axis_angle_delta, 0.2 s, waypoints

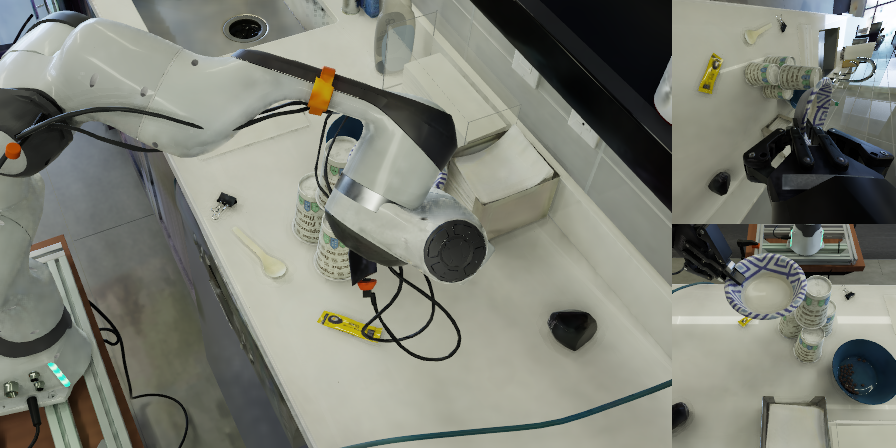R 558 -200 267, 28 71 -64, 19 61 77, 13. Camera 112 -854 1158, 29 57 -77, 90 -44 2

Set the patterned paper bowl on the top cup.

position: -1.5 5.1 1.9; rotation: -0.09 0.04 0.99 4.5; gripper: 1.4
